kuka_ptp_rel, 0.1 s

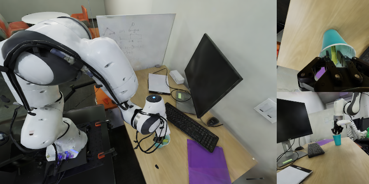R joints -1 17 -18 -140 -45 170 79, 513 -162 103, 21 -27 -94, 81 59 1, 30. Camera 250 -332 800, 26 62 -74, 94 -32 7

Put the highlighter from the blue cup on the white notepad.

PTP_REL {A1 -0.02, A2 -0.02, A3 -0.01, A4 -0.01, A5 0.02, A6 0.00, A7 -0.05}
GRIP(30.8)
